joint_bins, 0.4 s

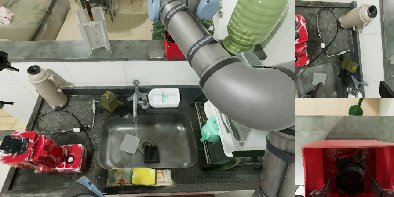R joints -75 -125 -59 -84 89 14, 755 -200 359, 5 0 -100, 1 -100 0, 64. L joints -45 -53 -111 -87 71 -42, 367 323 536, 46 -1 -89, 88 -11 45, 87. Camera 83 -30 901, 55 -2 -84, -3 -100 1

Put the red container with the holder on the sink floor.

127 123 150 107 130 127 179 128 128 128 128 128 128 254
